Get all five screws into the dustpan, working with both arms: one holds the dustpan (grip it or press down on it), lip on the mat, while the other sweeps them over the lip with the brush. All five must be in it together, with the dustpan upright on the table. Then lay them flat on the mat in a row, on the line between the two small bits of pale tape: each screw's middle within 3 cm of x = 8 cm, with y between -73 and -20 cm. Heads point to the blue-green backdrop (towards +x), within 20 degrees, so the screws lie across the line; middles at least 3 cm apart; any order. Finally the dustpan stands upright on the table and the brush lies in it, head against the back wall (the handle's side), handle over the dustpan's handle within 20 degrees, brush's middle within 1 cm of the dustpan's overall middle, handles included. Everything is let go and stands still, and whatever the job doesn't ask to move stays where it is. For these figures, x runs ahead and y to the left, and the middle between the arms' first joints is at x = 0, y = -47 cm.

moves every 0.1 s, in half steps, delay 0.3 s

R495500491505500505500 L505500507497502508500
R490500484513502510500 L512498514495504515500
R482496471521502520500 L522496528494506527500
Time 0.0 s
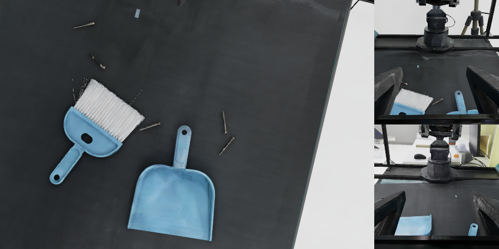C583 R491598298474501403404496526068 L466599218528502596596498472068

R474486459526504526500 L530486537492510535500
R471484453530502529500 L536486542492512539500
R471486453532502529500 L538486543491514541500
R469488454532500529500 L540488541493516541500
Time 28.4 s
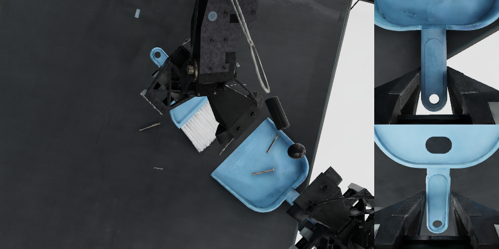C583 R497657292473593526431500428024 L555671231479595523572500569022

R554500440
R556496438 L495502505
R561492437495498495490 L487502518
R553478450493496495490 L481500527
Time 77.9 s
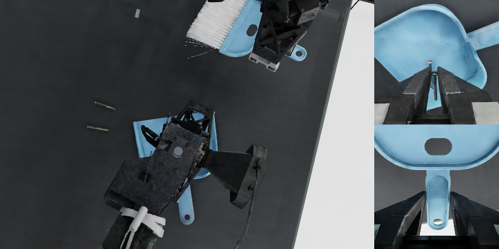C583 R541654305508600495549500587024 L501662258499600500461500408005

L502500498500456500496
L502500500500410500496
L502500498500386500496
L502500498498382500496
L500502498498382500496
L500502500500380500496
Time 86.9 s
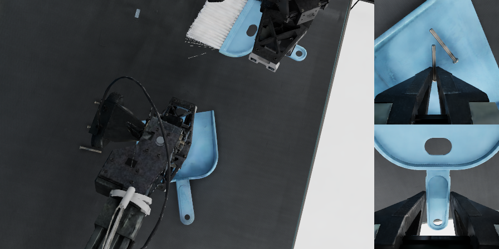C583 R541654305508600495549500587024 L494673260500600500535500594002

L498484502
L498466502
L497436504
L503408507
L509418509507500497499
L511442510507502497499
L511462510507502497499
L511468510507500497499
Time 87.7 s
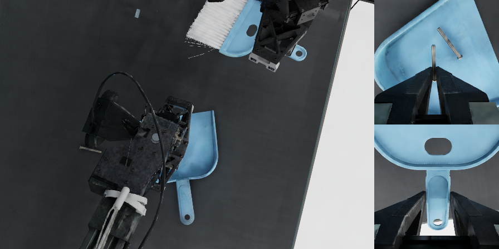C583 R541654305508600495549500587024 L492668259499600497534503594002

L509470508507500497499
L509470508507500497499
L509474508
L505484505
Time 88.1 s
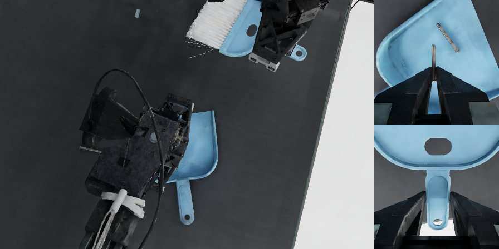C583 R541654305508600495549500587024 L493665259499600497535503594002

L504492501
L504498499
hold
hold
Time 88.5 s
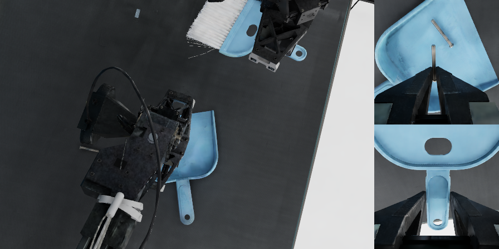C583 R541654305508600495549500587024 L493662260500600500535500594002

hold
L502500500500544500499
L502500498500590500499
L502500498500616500499
L502500500500618500499
L502500500500618500499
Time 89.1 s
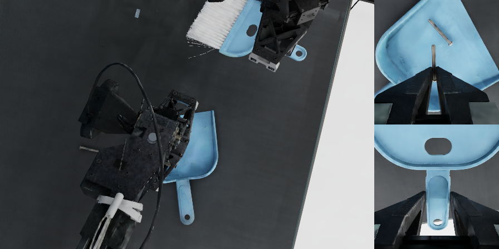C583 R541654305508600495549500587024 L493662260500600500550500587002

L502502500500620500499
L502502500500620500499
L504502501500620500499
L502502502500620500499
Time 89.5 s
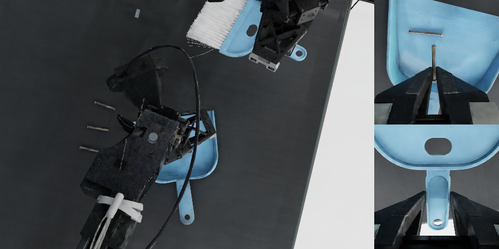C583 R541654305508600495549500587024 L493662261500600500596500528002

L504502503500620500499
L502504502500620500499
L504504501500620500499
L475504492500588498499
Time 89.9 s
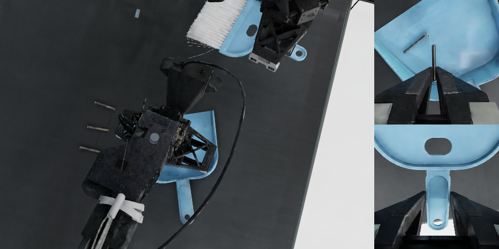C583 R541654305508600495549500587024 L493661261500600500583500444002

L446506481500556498499
L452506484500526500499
L438508482498522500499
L429512474498530500499
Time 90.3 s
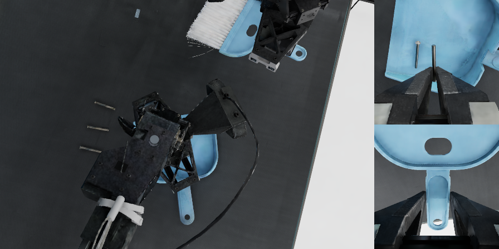C583 R541654305508600495549500587024 L492661261499600500539501408002

L445512479498520500499
L438512480498520500499
L433514473496528499499
L420514469496534499499
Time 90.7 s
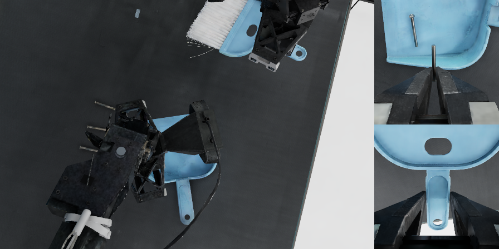C583 R541654305508600495549500587024 L482661258500600501522501402002

L412514470496534499499
L410516467496534499499
L415518464496534499499
L417518464496534499499
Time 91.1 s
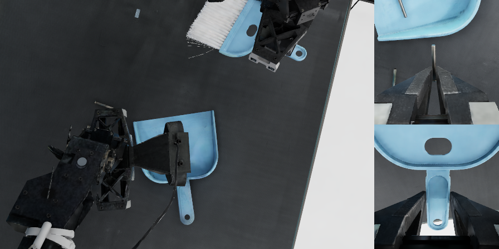C583 R541654305508600495549500587024 L471661255500600501502501400002

L417518464496536499499
L444518473496522499499
L473546481496506499499
L494576485
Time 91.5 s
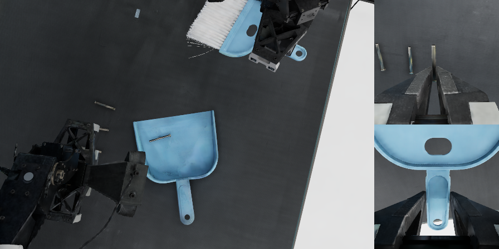C583 R541654305508600495549500587024 L457662251499600502478502402002

L500570486494502499499
L501564482490502500499
L501558482490500500499
L501550480490500500499
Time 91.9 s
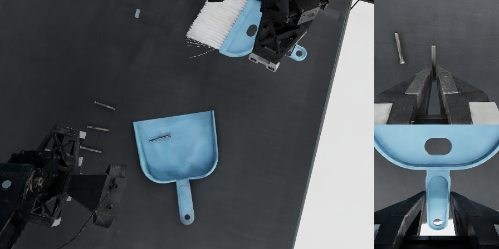C583 R541654305508600495549500587024 L451665250499600504473504404002

L501538482492500499499
L501532480492500499515
L501532480490500500515
L501530480490500500511
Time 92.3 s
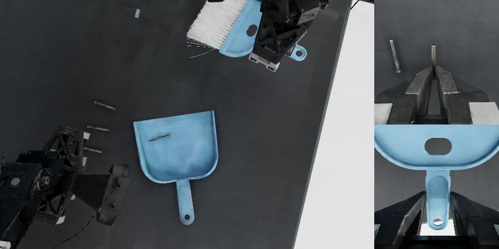C583 R541654305508600495549500587024 L451670250499600504472504404002

L501530480490500500500
L502522486492500499500
L502514490
L501508494
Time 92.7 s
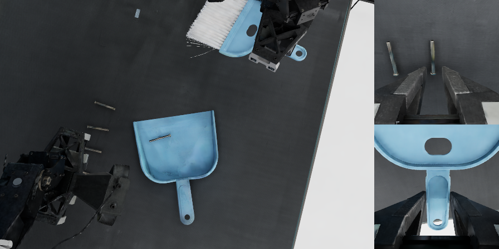C583 R541654305508600495549500587024 L451671250499600503472502404016

L501462496
L499420496
L526426514502490500500
L554444541508478501500
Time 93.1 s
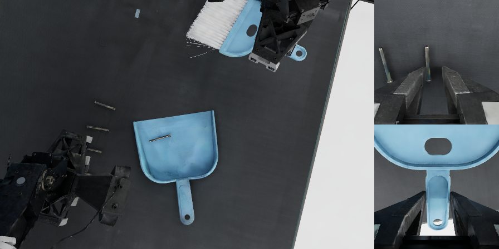C583 R541654305508600495549500587024 L451673248500600500472500404016

L572470546508474501500
L576482545504474501500
L576488547504472501500
L569488548504472499500
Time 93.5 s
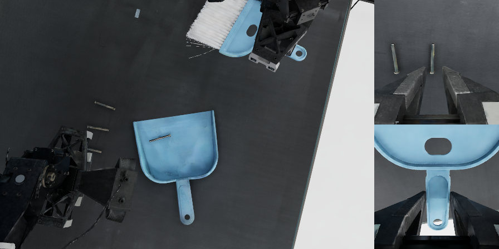C583 R541654305508600495549500587024 L456665249499600498481498402016

L573488548504474499500
L575486549504472499500
L574486546506472499500
L576486545506472499500
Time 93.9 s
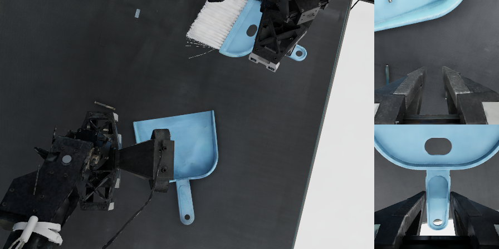C583 R541654305508600495549500587024 L469665255499600498499498400016

L572484544506474499500
L564482543506478499500
L549484536506482499500
L530494527506490499500
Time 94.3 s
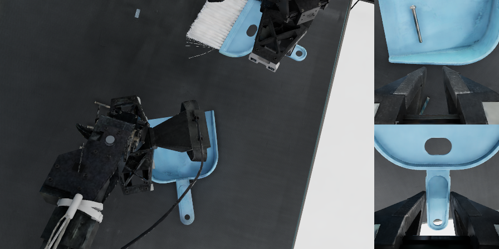C583 R541654305508600495549500587024 L481665261499600498517498401016

L513504520506496499500
L505508517506498499500
L503502517507498497500
L504500515506500499500
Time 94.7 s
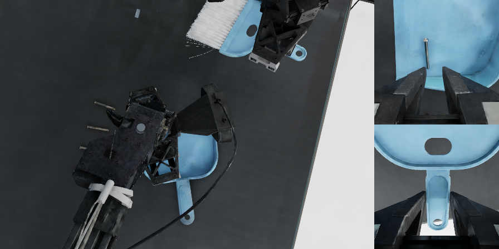C583 R541654305508600495549500587024 L489667264499600497526498403016

L502500512
L500502512
L500502510
L500502510
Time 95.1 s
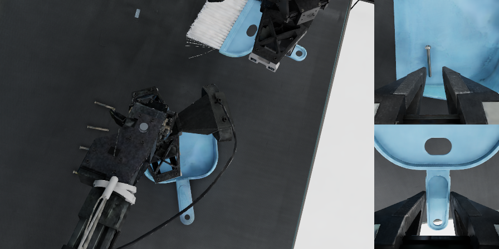C583 R541654305508600495549500587024 L489670265499600498526498404016

L501496508
L501492508
L501490508
L501490508
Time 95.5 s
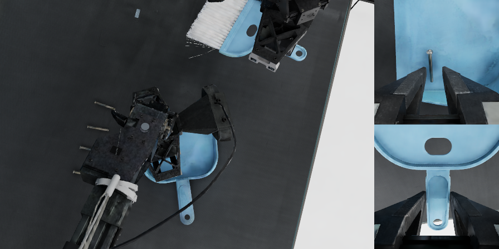C583 R541654305508600495549500587024 L489672265499600499526499403016

L501490506
L499490508
L501490506
L501490504
L499490504
L501490504
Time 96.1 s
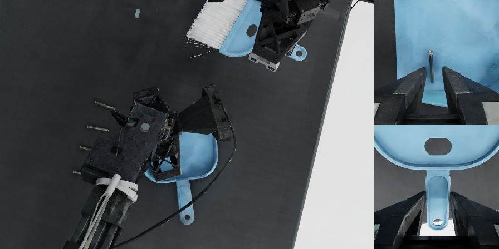C583 R541654305508600495549500587024 L489672265499600499526499403016

L502492502
L502492502
L502492502
L502492502
L502494502
L502494502
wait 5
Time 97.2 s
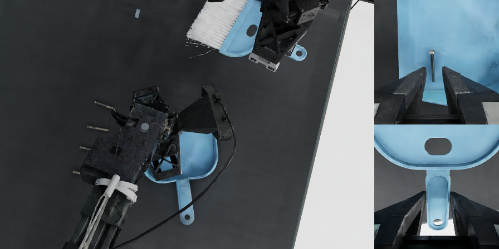C583 R541654305508600495549500587024 L489671266499600500526500404016

L500504502500498498500
L495512503500494498500
L496518501
L496524499
L494524497
L493524493
L493522491
L491522491493500503500
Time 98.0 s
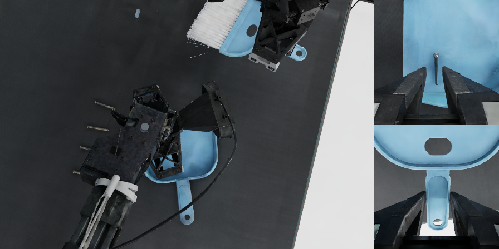C583 R541654305508600495549500587024 L490671267500600502528502404016

L491520491493500503500
L493518491
L493518493496498501484
L493518495496500501484
L495518495496500501495
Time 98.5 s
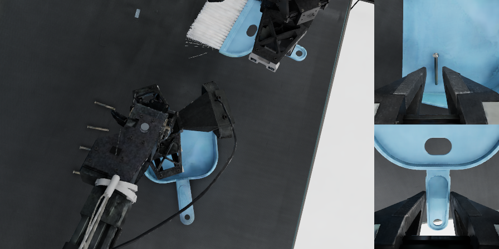C583 R541654305508600495549500587024 L490671267500600502528502404016

L493518495
L493516495
L494510497
L496510497
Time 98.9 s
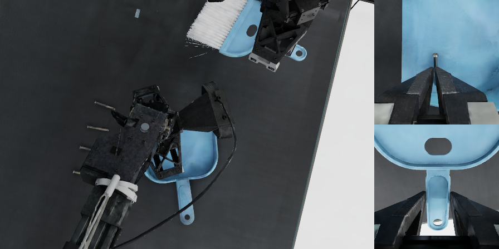C583 R541654305508600495549500587024 L490672267500600501528501404000

L496510497
L496490497
L496472497
L496444497
L497416504
L500420514507500497500
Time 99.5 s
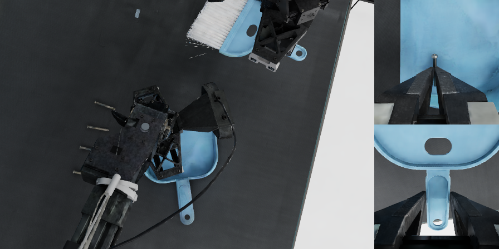C583 R541654305508600495549500587024 L489672266500600500528500404000

L506440515511500498500
L506460515511500498500
L506464513509500497500
L508464513509500497500
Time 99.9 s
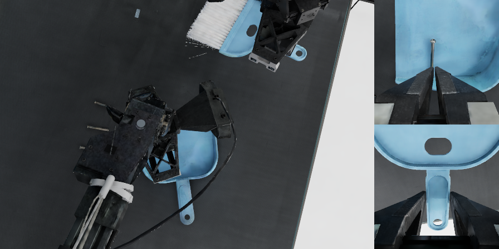C583 R541654305508600495549500587024 L488667264498600496529496404000

L508464513509500497500
L506472511507500497500
L505484505
L504492503
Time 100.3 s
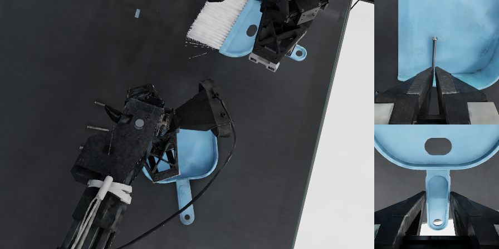C583 R541654305508600495549500587024 L488665265499600497529498404000

L504496501
hold
hold
hold
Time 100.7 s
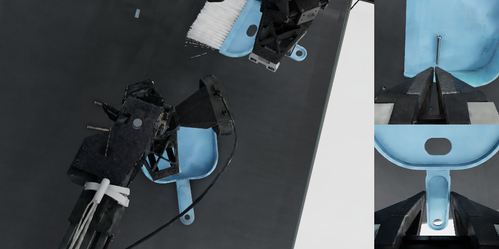C583 R541654305508600495549500587024 L488662266499600499529499404000

hold
L501506496500510500516
L504512490502518500516
L502526490500516500512
L502536488498508502500
L500538490
L500540488
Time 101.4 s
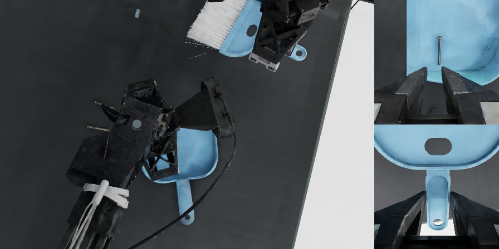C583 R541654305508600495549500587024 L489662266500600501524501403015

L498544488493502503500
L498546488493502503500
L498548486493502503500
L496550485493502503500
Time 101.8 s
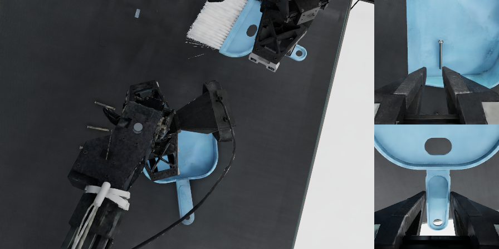C583 R541654305508600495549500587024 L489663267501600503523503403016

L496550485493504503500
L496544485491504503500
L497538483491502503500
L497536483491502505500
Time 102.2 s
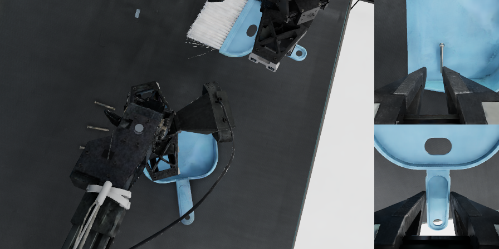C583 R541654305508600495549500587024 L489666267501600504523503403016

L496534485491502503500
L497534483491502503500
L498526488493502503500
L499514492
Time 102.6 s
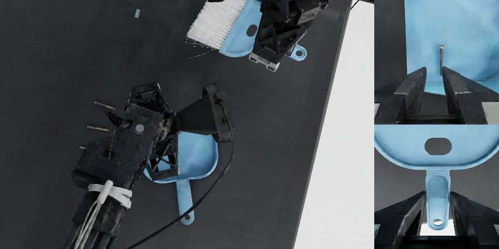C583 R541654305508600495549500587024 L489667267501600503522503402016

L501508496
hold
hold
hold
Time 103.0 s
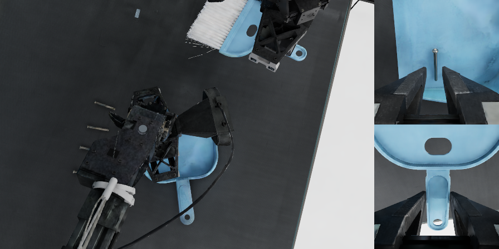C583 R541654305508600495549500587024 L489671265500600500521500402016

hold
L500506500
L498510500
L500510500
L500510500
L498514500
L500518500
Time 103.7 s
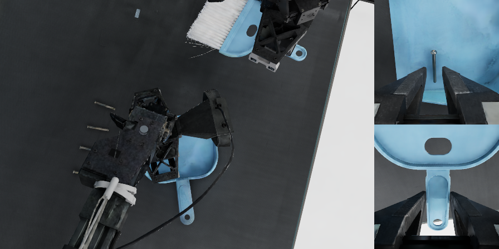C583 R541654305508600495549500587024 L489672265500600500521500402016

L500514500
L500510500
L500510500
L500510500
